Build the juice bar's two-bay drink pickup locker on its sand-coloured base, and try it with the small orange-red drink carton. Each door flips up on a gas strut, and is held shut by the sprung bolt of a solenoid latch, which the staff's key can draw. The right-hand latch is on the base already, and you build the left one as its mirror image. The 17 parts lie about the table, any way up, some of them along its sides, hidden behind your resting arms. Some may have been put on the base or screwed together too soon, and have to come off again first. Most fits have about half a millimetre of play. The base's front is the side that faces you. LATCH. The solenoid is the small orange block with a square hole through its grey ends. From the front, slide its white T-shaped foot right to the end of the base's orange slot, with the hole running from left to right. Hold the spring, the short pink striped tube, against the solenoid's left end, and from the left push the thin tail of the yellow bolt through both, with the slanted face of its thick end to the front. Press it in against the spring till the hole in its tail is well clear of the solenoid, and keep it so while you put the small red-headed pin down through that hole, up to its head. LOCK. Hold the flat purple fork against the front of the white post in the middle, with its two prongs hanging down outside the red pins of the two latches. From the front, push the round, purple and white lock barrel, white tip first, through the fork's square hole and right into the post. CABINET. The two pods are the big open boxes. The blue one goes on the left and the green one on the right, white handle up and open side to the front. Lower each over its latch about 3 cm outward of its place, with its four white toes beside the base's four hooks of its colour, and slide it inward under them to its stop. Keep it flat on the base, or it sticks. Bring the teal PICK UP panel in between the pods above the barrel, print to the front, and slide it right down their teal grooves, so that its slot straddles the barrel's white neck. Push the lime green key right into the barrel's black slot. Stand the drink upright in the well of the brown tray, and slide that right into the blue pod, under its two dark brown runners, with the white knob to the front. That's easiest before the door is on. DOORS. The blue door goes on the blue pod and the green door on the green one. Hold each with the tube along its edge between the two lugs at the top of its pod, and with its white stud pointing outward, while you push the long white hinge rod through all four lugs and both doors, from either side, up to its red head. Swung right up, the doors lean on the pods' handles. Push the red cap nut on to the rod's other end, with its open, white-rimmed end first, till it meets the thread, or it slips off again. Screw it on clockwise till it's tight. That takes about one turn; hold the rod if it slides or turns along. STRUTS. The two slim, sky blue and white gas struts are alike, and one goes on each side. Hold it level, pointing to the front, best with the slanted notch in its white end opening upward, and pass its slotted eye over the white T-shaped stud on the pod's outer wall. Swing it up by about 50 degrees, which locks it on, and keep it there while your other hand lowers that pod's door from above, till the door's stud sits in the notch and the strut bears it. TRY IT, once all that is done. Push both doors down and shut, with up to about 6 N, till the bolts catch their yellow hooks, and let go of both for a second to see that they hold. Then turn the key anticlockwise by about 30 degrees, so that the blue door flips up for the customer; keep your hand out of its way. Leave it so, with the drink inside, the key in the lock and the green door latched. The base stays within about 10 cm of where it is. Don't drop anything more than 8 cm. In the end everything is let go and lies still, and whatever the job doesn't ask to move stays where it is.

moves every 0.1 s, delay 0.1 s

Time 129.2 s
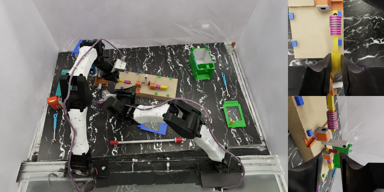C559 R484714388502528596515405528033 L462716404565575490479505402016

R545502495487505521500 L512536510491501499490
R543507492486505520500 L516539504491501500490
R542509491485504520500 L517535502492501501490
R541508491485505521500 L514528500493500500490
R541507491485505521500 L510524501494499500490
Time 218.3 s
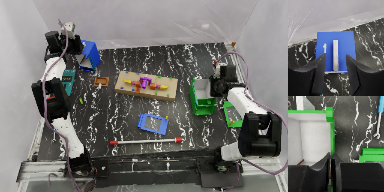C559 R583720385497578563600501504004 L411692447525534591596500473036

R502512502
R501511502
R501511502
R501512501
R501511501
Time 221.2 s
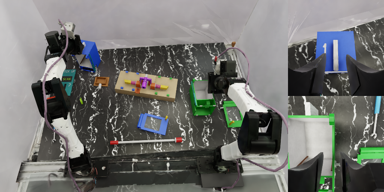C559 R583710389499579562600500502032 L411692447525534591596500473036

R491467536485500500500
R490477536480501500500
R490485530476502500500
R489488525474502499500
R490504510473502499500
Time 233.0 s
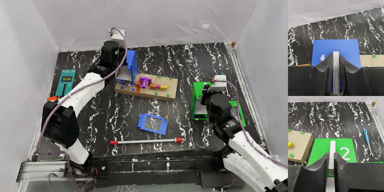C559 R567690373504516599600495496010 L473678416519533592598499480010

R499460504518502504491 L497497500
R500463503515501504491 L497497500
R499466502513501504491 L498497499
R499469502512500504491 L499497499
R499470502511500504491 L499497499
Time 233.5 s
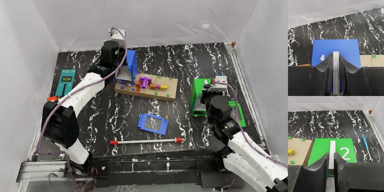C559 R567686374506508599600496494010 L474678416520533592598499480010

R499472502511500503491 L499497499
R499475501509500503491 L499498499
R499480501507500503491 L499498499
R499486500505500502491
R499491501503500501491
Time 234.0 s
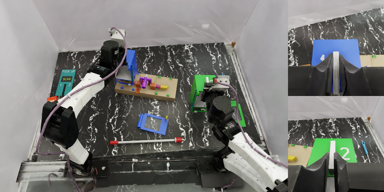C559 R567681374506500600600499494010 L473678416520533592598499479010

R499494501
R499497501
R499498500
hold
hold
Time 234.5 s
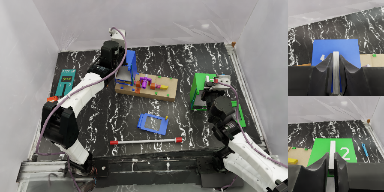C559 R567680374506498600600499494010 L473678416520534592598500479010

hold
R500502500
R500503500
R500503500
R500503500
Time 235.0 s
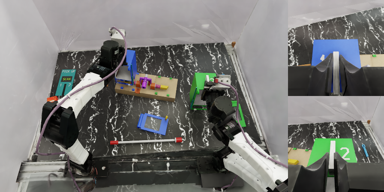C559 R567679375506498600600500494010 L473678416520533592598500479010

R500503500
R500503500 L500505501
R500503500 L499509501501500500491
R500502500 L499512501
R500502500 L499512501
L498516501501499500491
L497518500
L496520500
L495520501
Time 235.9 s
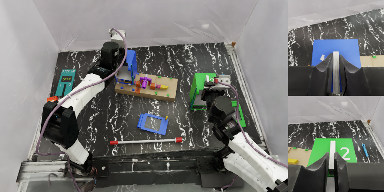C559 R567679375506498600600499494010 L473679416520532593598499479010

L496516501501499500491
L497513501
L499512500
L499511500
L499511499
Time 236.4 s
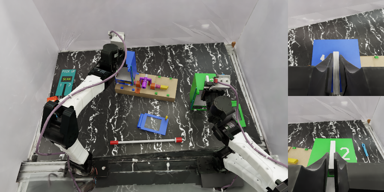C559 R567679374506499600600499494010 L473681417520530593598499480010

L498511499
L499508499
L499503500
hold
hold
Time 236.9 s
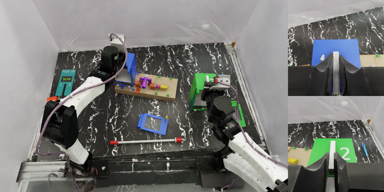C559 R567679374506499600600499494010 L472683416520530593598499480010

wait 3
L501503500
L503505499
L503506499
L503507499
L502507500
L503506500
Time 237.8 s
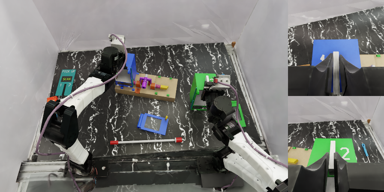C559 R567679374506499600600499494010 L472684416519531593598500480010

L502505501
L502504501
L502503501
L502503501
L502503501
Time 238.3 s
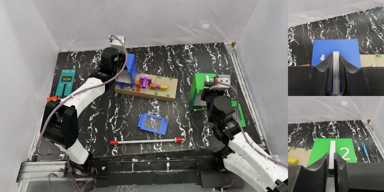C559 R567679374506499600600499494010 L472685416519530593598499480010

L502503501
L502503500
L502504500
L502504500
L503504500
L502504500
L501503500
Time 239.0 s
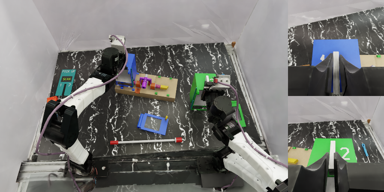C559 R567679374506499600600499494010 L473685416519530593598500480010

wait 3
L500502500
L500503500
L500504500
L500506500
L500506500
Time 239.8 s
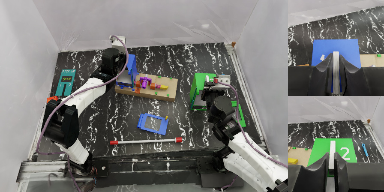C559 R567679374506499600600499494010 L473686416519531593598500480010

L500506501
L500505501
L500505501
L500503500
hold
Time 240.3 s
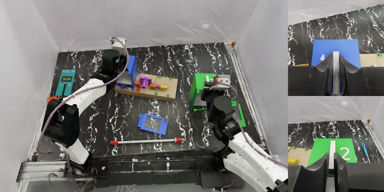C559 R567679374506499600600499494010 L473688416519531593598500480010

hold
hold
R489492507 L500501500500500500515
R479484513501502500491 L500501500500500500515
R473477516503503501491 L500501500500500500514
R471477519503505501491 L499505498
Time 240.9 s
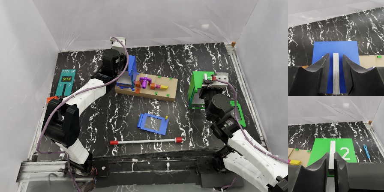C559 R562676376505499600600499495010 L473687417519528594598499480023

R475475518505507501491 L499508497496500501500
R482473515506508501491 L499508497496500501500
R479472517507508502491 L497501488496500501500
R477477518506508502491 L495493479497500501500
R482483514505507501491 L495489479
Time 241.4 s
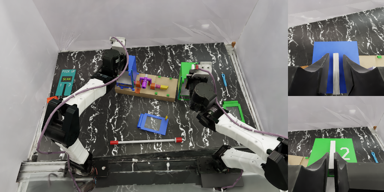C559 R549670384508497600600498492010 L473687416519530594598500480024

R479489514505506501491 L493477473
R479491515505507501491 L492470471
R474493518505507501491 L493479476
R471496519504506500491 L495489484
R474499516504506500491 L497499492
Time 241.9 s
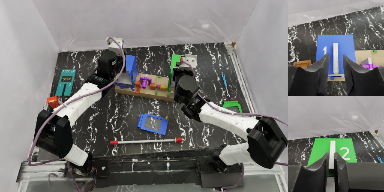C559 R538668392514493599599499486010 L471679408520528594598500480024

R477499514504506500491 L498506495496500501500
R487498508504504501491 L499505496497500500500
R489502506503503501491 L499503496
R491504505503503501491 L499501497
R491505505502503500491 L500500498
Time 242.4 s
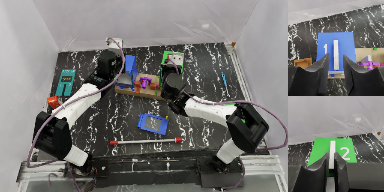C559 R529668397519489598598500481010 L471680407519531593598500480024

R492510503 L500498499
R496511500 L500497499
R499510499 L500497499
R499509499 L500497500
R499513499 L500497500
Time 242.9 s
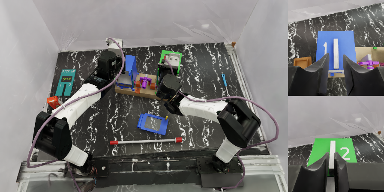C559 R527670399522487597598502478010 L471681407519531593598500480024

R499516498499499497491 L500497500
R499518498498499497491
R500521497498499497491
R501521497497499496491
R501520496497499496491
